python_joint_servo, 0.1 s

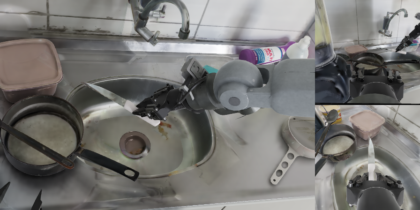R joints 30 51 -90 100 90 -24 6, 531 8 216, 35 50 -80, 84 -53 4, 23. L joints 124 -67 -54 -130 -24 0 18, 305 265 269, 90 -30 -31, -31 -95 0, 62. Camera -2 203 976, 56 -26 -78, -15 -97 21
right.servo_j([0.524, 0.885, -1.563, 1.738, 1.562, -0.426, 0.109])
right.gripper.move(0.023)
left.servo_j([2.162, -1.170, -0.941, -2.277, -0.415, -0.003, 0.310])
left.gripper.move(0.062)

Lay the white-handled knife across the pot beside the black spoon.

right.servo_j([0.526, 1.051, -1.478, 1.722, 1.747, -0.528, 0.269])
right.gripper.move(0.000)
